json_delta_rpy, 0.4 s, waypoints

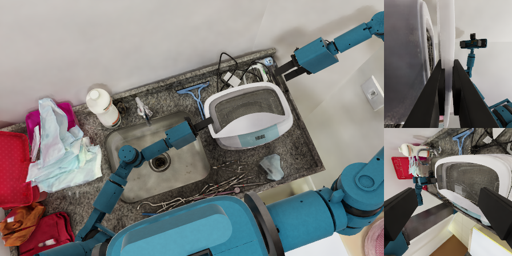R 415 -460 323, 4 77 -64, -3 -64 -77, 70. L 381 -200 183, 14 -98 15, -2 15 99, 6. Camera 58 -28 1241, 29 -9 -95, -31 -95 0

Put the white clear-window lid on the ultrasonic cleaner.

{"left": {"position": {"x": -0.1, "y": 1.1, "z": -3.9}, "rotation": {"roll": 0.1, "pitch": -0.2, "yaw": -0.1}, "grip": 0.00}}
